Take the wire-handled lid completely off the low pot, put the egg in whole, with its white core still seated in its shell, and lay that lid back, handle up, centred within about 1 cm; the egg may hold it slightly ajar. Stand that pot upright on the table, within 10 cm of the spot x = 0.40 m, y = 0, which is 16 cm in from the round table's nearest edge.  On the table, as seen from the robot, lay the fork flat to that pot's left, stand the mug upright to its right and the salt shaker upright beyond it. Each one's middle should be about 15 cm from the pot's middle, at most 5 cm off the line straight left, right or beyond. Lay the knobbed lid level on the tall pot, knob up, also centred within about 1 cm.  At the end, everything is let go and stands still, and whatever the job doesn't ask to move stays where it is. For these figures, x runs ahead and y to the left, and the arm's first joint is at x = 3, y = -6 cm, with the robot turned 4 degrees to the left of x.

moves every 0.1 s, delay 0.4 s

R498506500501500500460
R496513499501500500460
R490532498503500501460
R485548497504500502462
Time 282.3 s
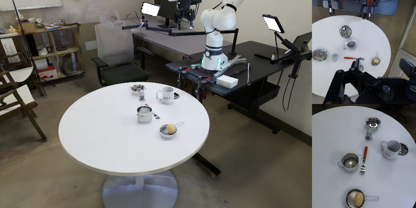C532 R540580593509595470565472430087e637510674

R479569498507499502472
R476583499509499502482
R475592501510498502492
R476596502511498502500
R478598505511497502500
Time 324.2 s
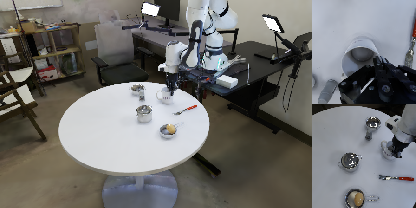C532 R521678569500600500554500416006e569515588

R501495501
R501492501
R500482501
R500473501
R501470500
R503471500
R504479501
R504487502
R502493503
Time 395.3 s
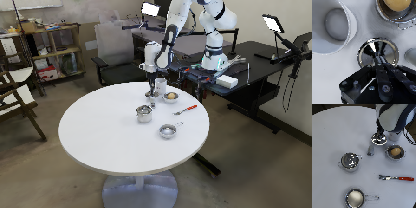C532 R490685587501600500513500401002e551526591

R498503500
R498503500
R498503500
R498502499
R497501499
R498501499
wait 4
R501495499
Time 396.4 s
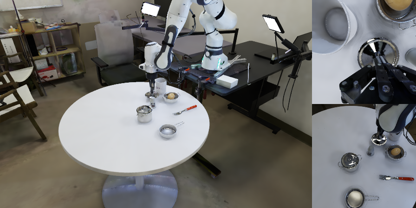C532 R489685587500600500513500401002e551525590

R502490499
R515475496
R528461494
R552446489
R572436486
R583443485
R587454487
R572469494
R553481500
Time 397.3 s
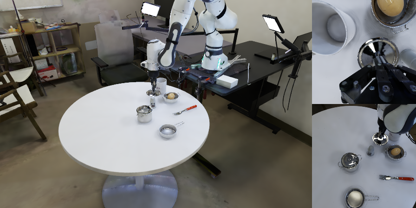C532 R496676584499600502513502401002e559519591

R531487505
R515491507
R507492506
R505492504
R504493504
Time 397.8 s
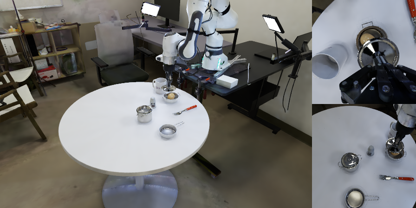C532 R519667578500600501513501401002e574507595

R504493503
R504493503
R503494502
R502496501
hold
hold
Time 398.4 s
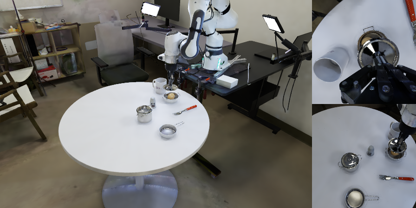C532 R520666579500600501513501401002e575505597

R499502500
R499502500
R499502500
R499502500
R499502500
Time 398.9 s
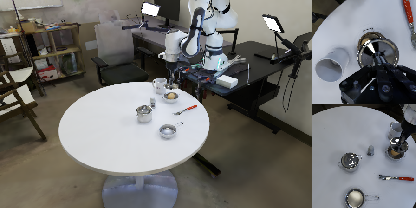C532 R521664580500600500513500401002e576504599

R499502500
R499502500
R499502500
R499502500
R499502500
R499502500
R499502499
R499501499
R499500498
R499500498
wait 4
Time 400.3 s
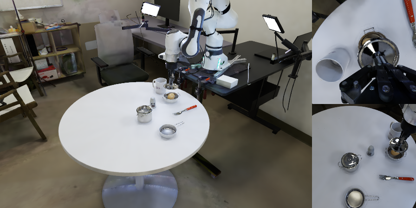C532 R521665580500600500513500401002e576504598

R503507501505501500498
R504514502509501500498
R506527503514500500498
R506538504517500499498
R502541505513500499498
R497540505509500500498
R495531505505500499498
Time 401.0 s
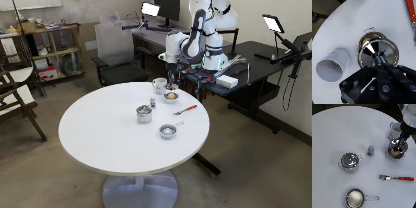C532 R522667580499600505512505401002e577507594

R494522503
R494511501
R496505499
R497501499
R499499498
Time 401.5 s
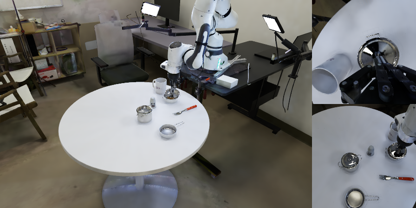C532 R524680581500598518514518403002e577517582

hold
hold
hold
hold
hold
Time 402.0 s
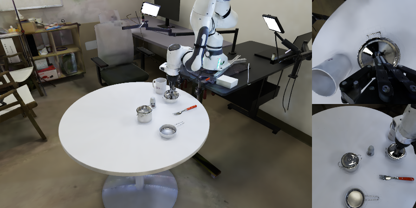C532 R523681581500598519513518403002e576519580

hold
hold
hold
hold
hold
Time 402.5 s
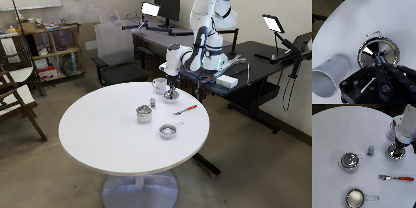C532 R522681581500598517512517402002e575519580

R501499500500500500540
R501499500500500500540
R501499501500500500540
R501499501500500500540
R501499501500500500536
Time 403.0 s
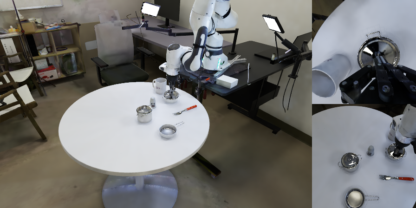C532 R522681581500599517513517402004e575519580

R501500501500500500526
R501500502500500500517
R501500502500500500507
hold
hold
